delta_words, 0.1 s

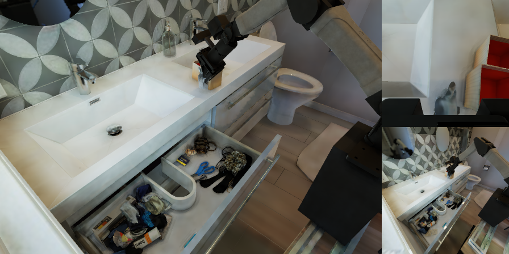R 71 458 844, -48 78 40, 64 0 77, 24. Camera 535, 0 64 77, 100 0 0

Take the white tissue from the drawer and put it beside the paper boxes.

R left 1 down 11 tipaway 0 close 3
